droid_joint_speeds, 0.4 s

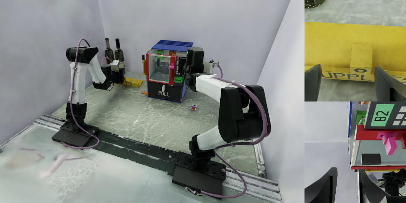R joints 30 58 42 12 15 87, 331 -124 325, 96 26 -6, -5 -7 -100, 18. L joints 3 117 41 68 0 1, 493 343 74, 99 8 -14, 8 -100 -1, 54. Camera -447 -266 627, 77 29 -58, 35 -94 0

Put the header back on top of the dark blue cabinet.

[0.00, 0.00, 0.00, 0.00, 0.00, 0.00, 0.80, 0.00, 0.00, 0.01, -0.01, -0.01, 0.00, 0.37]
